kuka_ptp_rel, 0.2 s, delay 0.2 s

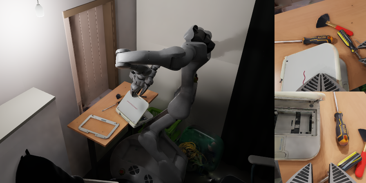R joints -98 -58 -16 -124 16 -46 31, 409 -182 81, 36 40 -84, 84 -54 10, 28. L joints -11 26 131 -125 -128 -1 52, 410 -43 156, 37 -23 -90, -53 -85 0, 0. Camera -235 1462 1308, 31 -77 -56, -93 -37 0

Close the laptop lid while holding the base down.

R: PTP_REL {A1 -1.91, A2 -1.25, A3 2.51, A4 0.05, A5 0.84, A6 1.07, A7 0.58}
R: GRIP(46.0)
L: PTP_REL {A1 -0.19, A2 -3.28, A3 3.12, A4 0.71, A5 0.06, A6 -4.45, A7 -0.89}
